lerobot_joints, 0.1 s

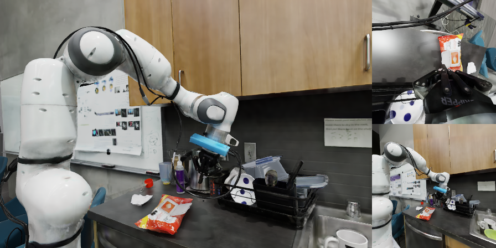R joints -6 2 -14 -119 16 106 -36, 478 -108 181, -15 33 -93, -14 93 35, 0. Camera -209 -536 429, 82 58 -3, 58 -82 -4
{"j1.pos": -6.2, "j2.pos": 2.0, "j3.pos": -13.8, "j4.pos": -118.8, "j5.pos": 15.6, "j6.pos": 106.0, "j7.pos": -36.0, "grip.pos": 0}

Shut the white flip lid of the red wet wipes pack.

{"j1.pos": -6.6, "j2.pos": 7.8, "j3.pos": -13.8, "j4.pos": -118.7, "j5.pos": 22.2, "j6.pos": 108.9, "j7.pos": -44.9, "grip.pos": 0}
